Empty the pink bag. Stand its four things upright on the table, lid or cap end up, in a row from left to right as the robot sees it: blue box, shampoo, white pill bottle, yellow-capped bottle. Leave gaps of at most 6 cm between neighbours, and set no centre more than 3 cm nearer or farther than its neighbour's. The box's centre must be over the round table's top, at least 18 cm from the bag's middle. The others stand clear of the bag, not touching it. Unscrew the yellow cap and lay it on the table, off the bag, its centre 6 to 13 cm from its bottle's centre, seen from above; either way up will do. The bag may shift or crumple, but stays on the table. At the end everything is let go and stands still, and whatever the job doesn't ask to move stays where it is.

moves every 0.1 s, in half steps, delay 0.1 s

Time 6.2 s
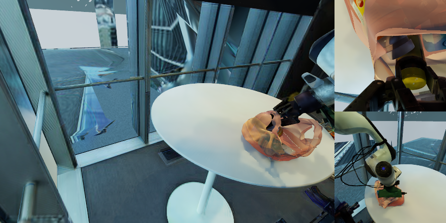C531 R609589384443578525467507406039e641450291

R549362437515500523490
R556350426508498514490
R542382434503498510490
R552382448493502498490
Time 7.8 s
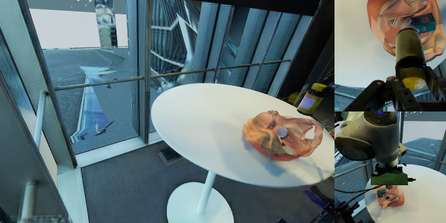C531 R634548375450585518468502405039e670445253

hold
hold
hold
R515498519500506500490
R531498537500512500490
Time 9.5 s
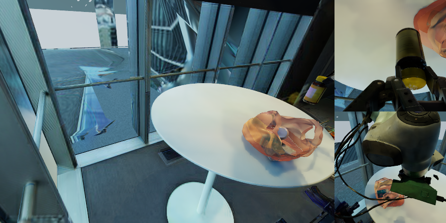C531 R660549401461586533435500424039e663445274

R569524601501532498490
R571526601501532498490
R571528601501532498490
R573528600503532495490
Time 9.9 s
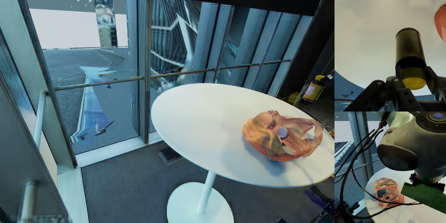C531 R669552412466586538424499434039e660447284

R573528600503532495490
R571528601503532495490
R571528601503532497490
R573526600503532497490
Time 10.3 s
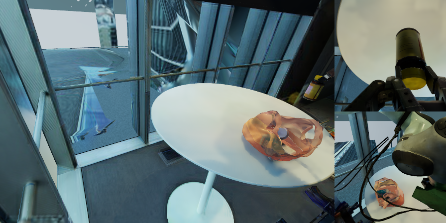C531 R678555423473587542416499446039e657451295

R573528600503532495490
R573528600503532495490
R569536599503532495490
R566542598503534495490
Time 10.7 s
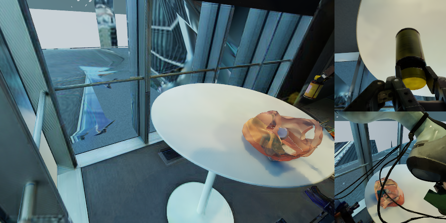C531 R688558434480587544409500459039e656456306

R559560587503536495490
R550576577503536495490
R538590562503534495490
R528600550505534496490
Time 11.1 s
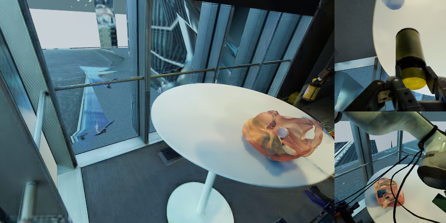C531 R696566443488588546403500475039e654464316

R520598542505530496490
R516590535505526496490
R514564529505518496490
R511552526505512496490
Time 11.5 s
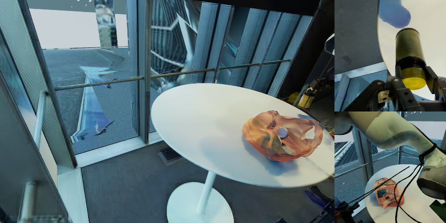C531 R698580446496589546401501488039e652472324

R511542524506508498490
R510538522506508498490
R510528520508506498490
R507526519508504498490
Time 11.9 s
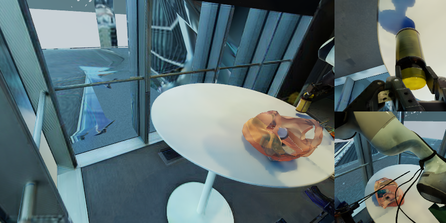C531 R699586447497589546400501492039e652475327

R505524517508502498490
R506522515505502496490
R506522515505500496490
R508524514505500496490
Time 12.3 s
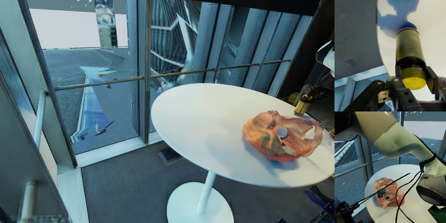C531 R699589447498589546400501494039e653477328

R506524515507500496490
R506520513507500496490
R506516513507498496490
R507514511505498495490
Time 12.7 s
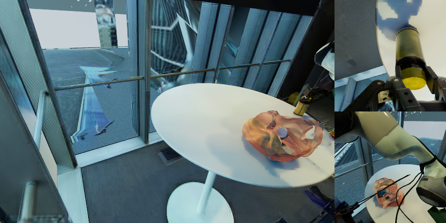C531 R699591448498588547400500494039e653478329

R507514509505498495490
R507514509503498495490
R507514509503498495490
R506514507
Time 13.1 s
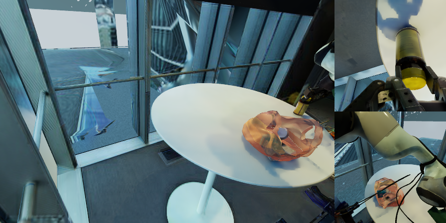C531 R699591448498588548400501494039e653479329

R505514503
R502512499
R501512498
R501512496
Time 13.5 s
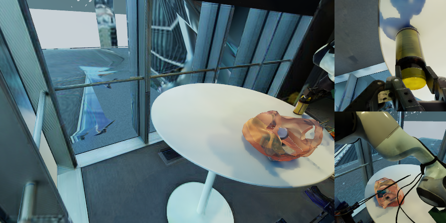C531 R700591450499587549400503493039e653479330

R500512494
R500512494
R500512494
R499506496498500501518
R500502500498500501518
R500502500498500501518
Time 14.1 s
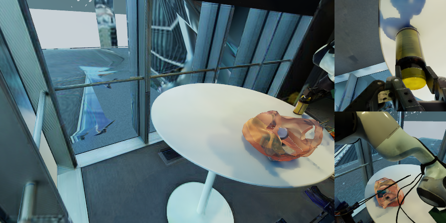C531 R700592450499587549400503493042e653480330

R499496502498500501510
R498482507485498500500
R497472511473496499500
R499466511458496499500
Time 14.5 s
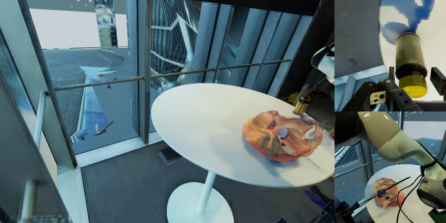C531 R700594450499589546400503492056e653482331

R501466510451496497500
R503472510449498495500
R505478509448498492500
R510490506447500490500
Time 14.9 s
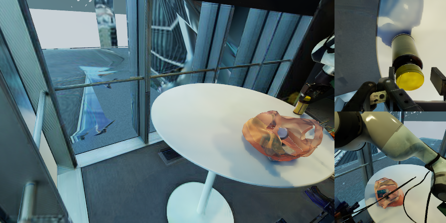C531 R698591451495597526401499486056e653486334

R514498505447500490500
R519498503462502490500
R524494504476504488500
R523490502487506489500
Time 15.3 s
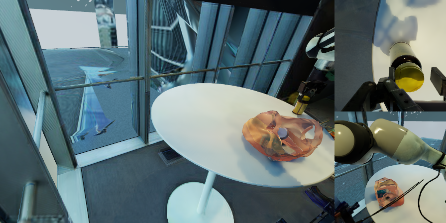C531 R697593451495600505402496482056e657497339

R516480498489506491500
R513472496492506492500
R513468494493506491500
R511472495496506493500
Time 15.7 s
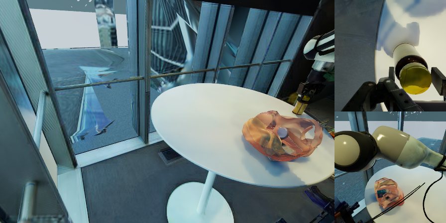C531 R698594452497600502402498482056e659502340

R507482494496506495500
R502494491
R498500492
R496502495
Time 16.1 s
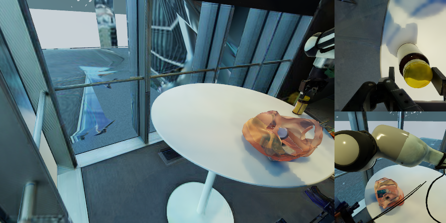C531 R700591452500600500401500485056e659502340

R496502495
R496502495
R498502494
R499502496
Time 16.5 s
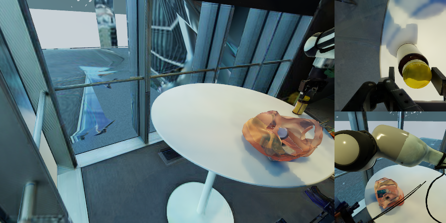C531 R700591452500600500401500485056e659502340

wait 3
R499496502
R499496502
R499496502
hold
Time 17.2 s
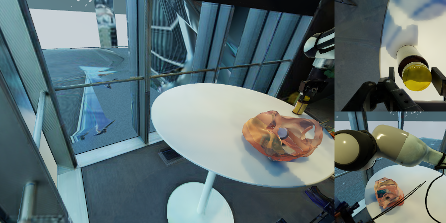C531 R700591451501600499401501485056e658502340

hold
hold
hold
hold
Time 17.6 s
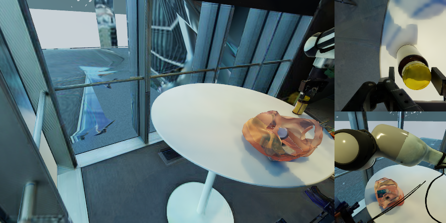C531 R700591451501600499401501486056e658502340

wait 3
R494500502
R490500501
R490500501
R492500500
R496500501
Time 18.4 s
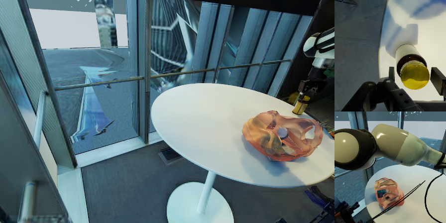C531 R699591451501600500401501485056e658502340

hold
R500500500501500502460
R498500501501500502460
R498500501501500502460
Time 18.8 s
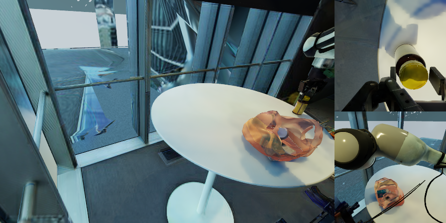C531 R699591451501600500401501485047e658501340

R498500501501500502460
R501500502501500502460
R501500502500500500460
R502500501500500500460
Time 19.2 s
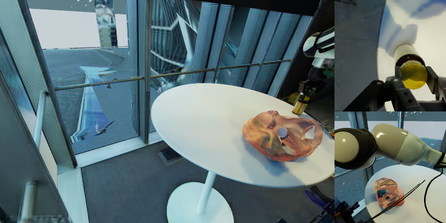C531 R698591451500600500401500485040e658501340

hold
R503506497
R504514493
R504514493500480500490
R502512493500460500490
R502512493498424501490
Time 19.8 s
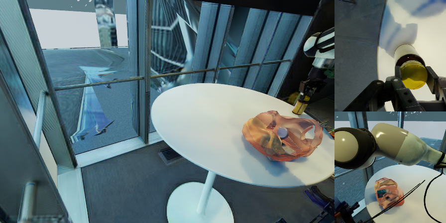C531 R698591451500600500402500481040e658501340

R502514493498396499490
R504514493498378499490
R504512493498372499490
R504512493498368499490
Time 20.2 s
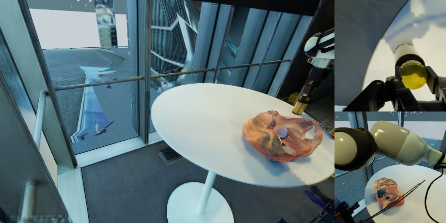C531 R698591451500600500422500437040e660499339

R504512493498366499490
R504512491499366498490
R504512491499366498490
R506512490498386499490
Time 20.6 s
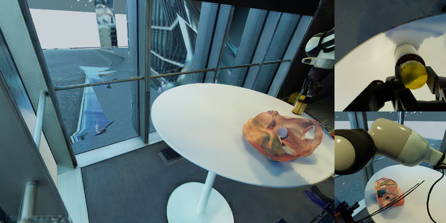C531 R698591451500600501479501402040e663498339

R506514490498404499490
R505506495498440499490
R504498499498466499490
R506486498498484499490
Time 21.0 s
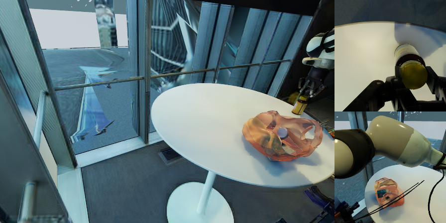C531 R698591451499600501523501403040e665497338

R508472500498492499490
R510448497
R511430495
R511442493
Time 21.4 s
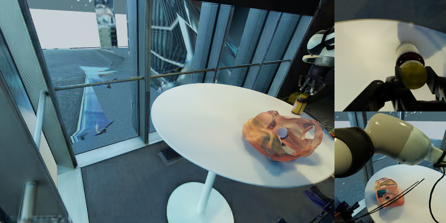C531 R697587452500600502528502404040e665496338

R510464491
R510488491
R512502490495498497490
R512508490495498497490
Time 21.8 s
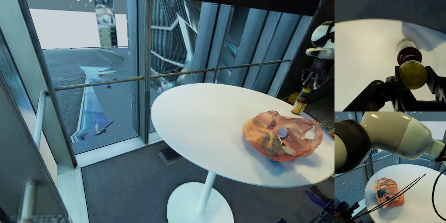C531 R697580452499600502528502404040e665493337

R510508491495498497490
R508506492
R507506496
R506504498
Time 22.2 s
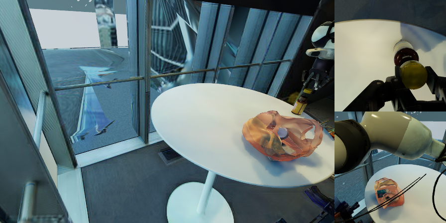C531 R698580451500600500528500404040e665493337

R502504501
R501502504
R501500504
R501498504
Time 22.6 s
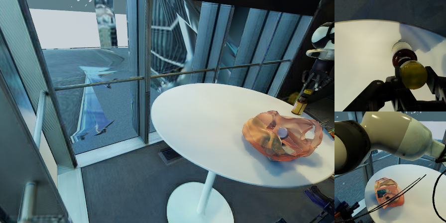C531 R698581450500600500529500404040e665494337

R501498504
hold
hold
hold
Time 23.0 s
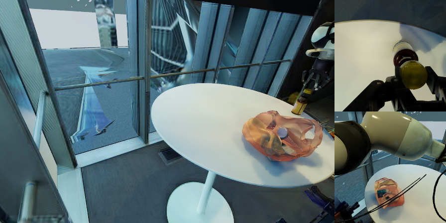C531 R698581451500600500529500404040e665494337

hold
hold
R496498478500492500490
R490494457500486500490
R483490432500476500490
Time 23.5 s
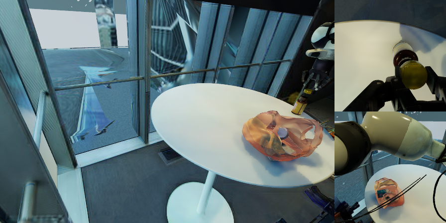C531 R699581451501600500531500405040e665493336

R476484411501472502490
R465482396501468502490
R460482385501468502490
R457504388501470504490
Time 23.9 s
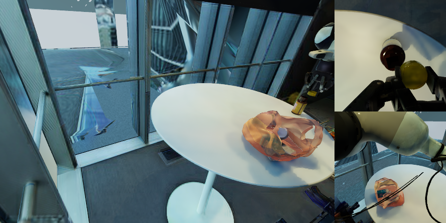C531 R699581443502600499543498410040e663485332

R456528394503472503490
R463556417503480503490
R469574440503488503490
R474584459503492503490
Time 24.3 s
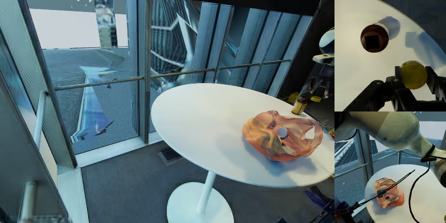C531 R696585432501600498553498415040e661476327

R479586475504496501490
R482586486
R486582494
R488564495
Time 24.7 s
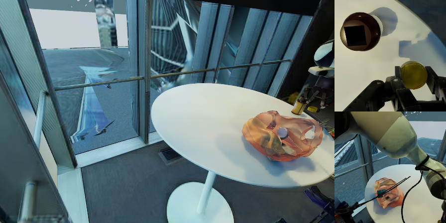C531 R694597428502600498555497417040e661478328

R489554497505500505490
R489544499505500505490
R488538501505500505490
R486528502505500505490
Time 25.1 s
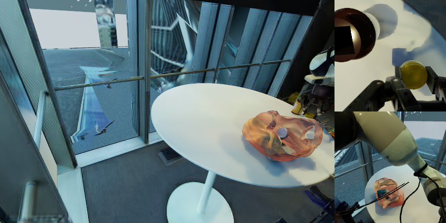C531 R695606428502600497555496417040e662481331

R487524504505500505490
R485522504505500505490
R487520506507500504490
R487522506507500504490
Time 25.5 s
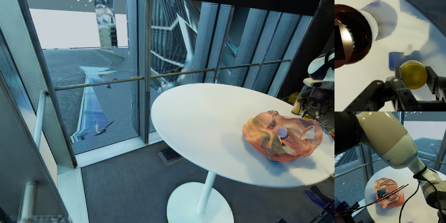C531 R695609427502600497556496417040e662483332

R487524506505500505490
R487524504505500505490
R487516506506502507490
R488510508506502507490
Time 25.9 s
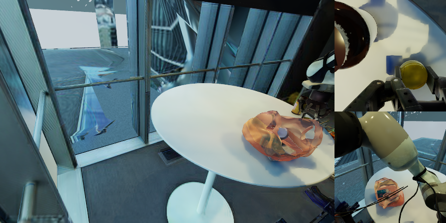C531 R694612427503600497556496417040e662484332

R488504508506502507490
R488502508507500504490
R486502508505500505490
R483502507505500505490
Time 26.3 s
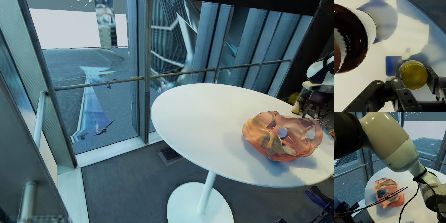C531 R695613427502600497556496417040e662485333

R487504504505500505490
R492502500
R497502497
R500500494
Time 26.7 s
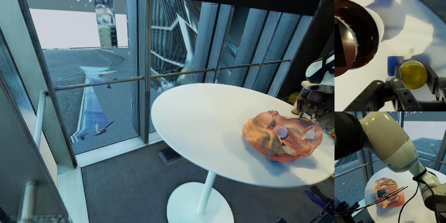C531 R693613429500600500556500417040e663485333

R498498494
R498496494
R497496497
R497494497
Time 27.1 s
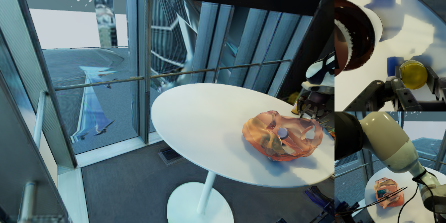C531 R693614428500600500556500417040e663485333

R497494497
R499494496
R499496496
R499496498
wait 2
